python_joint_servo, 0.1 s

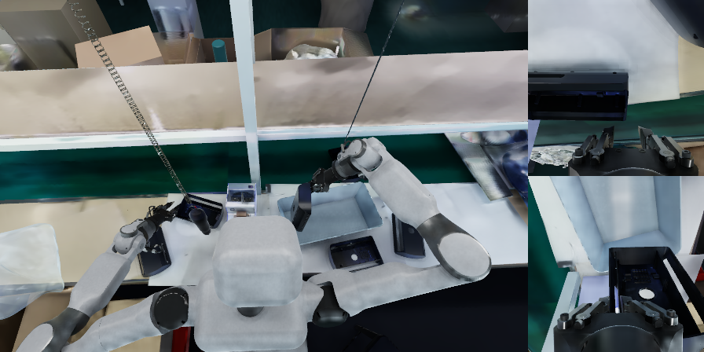R joints -77 -30 53 103 -113 19 71, 395 -203 269, 5 56 -82, -100 8 0, 15. L joints 137 -18 -88 -122 105 -20 -4, 453 351 85, 77 -29 -57, 35 94 -1, 34. Camera -91 -48 1183, 52 0 -85, -4 -100 -2
right.servo_j([-1.345, -0.516, 0.917, 1.804, -1.966, 0.337, 1.232])
right.gripper.move(0.015)
left.servo_j([2.393, -0.306, -1.528, -2.132, 1.837, -0.343, -0.066])
left.gripper.move(0.034)

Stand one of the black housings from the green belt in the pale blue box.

right.servo_j([-1.407, -0.567, 0.918, 1.767, -2.026, 0.243, 1.282])
right.gripper.move(0.000)
left.servo_j([2.394, -0.305, -1.526, -2.132, 1.837, -0.343, -0.065])
